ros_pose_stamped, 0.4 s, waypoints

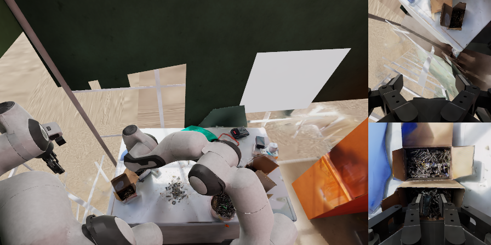R 458 278 70, -1 0 -100, -71 -70 1, 27. L 300 549 388, 0 0 -100, -77 -64 0, 85. Camera -90 60 1120, 63 -3 -77, -3 -100 2
right_pose: {position: {x: 0.4583, y: 0.2777, z: 0.0705}, orientation: {x: 0.923, y: -0.385, z: -0.003, w: 0.002}}
right_gripper: {position: 0.0270}
left_pose: {position: {x: 0.2998, y: 0.5488, z: 0.3883}, orientation: {x: 0.905, y: -0.426, z: -0.001, w: 0.002}}
left_gripper: {position: 0.0849}

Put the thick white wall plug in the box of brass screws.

right_pose: {position: {x: 0.4653, y: 0.2714, z: 0.1341}, orientation: {x: 0.923, y: -0.385, z: -0.003, w: -0.002}}
right_gripper: {position: 0.0269}
left_pose: {position: {x: 0.2997, y: 0.5487, z: 0.3884}, orientation: {x: 0.905, y: -0.426, z: -0.001, w: 0.002}}
